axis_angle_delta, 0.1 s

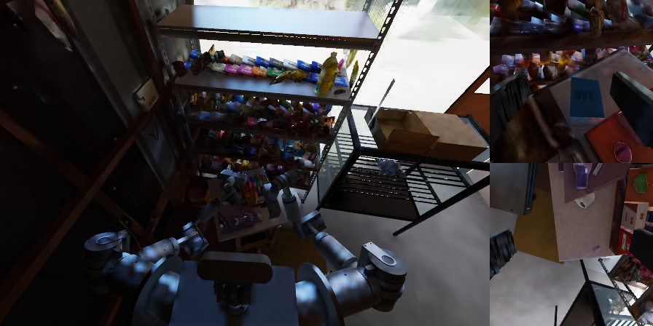R 406 -137 215, 7 3 -100, 96 28 7, 95. L 719 67 143, 79 -15 -59, -21 -98 -3, 67. Camera -101 -24 1290, 62 3 -79, 5 -100 0

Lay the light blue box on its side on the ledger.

right position: 0.0 0.0 0.0; gripper: 9.6
left position: -0.4 -1.7 -2.4; rotation: -0.73 0.48 -0.49 2.0; gripper: 6.6
